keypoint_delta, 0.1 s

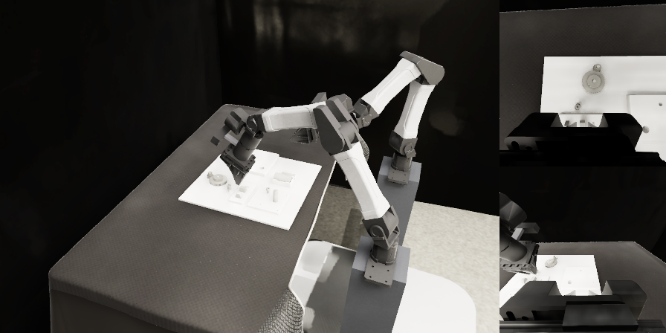R 158 681 1260, -89 25 38, 39 0 92, 26. L -31 763 1122, -43 88 19, 40 0 92, 22. Camera 819, 0 53 85, 100 0 0

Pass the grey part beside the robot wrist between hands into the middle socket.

R500500500498500496502500504 L514459483509503505503503498
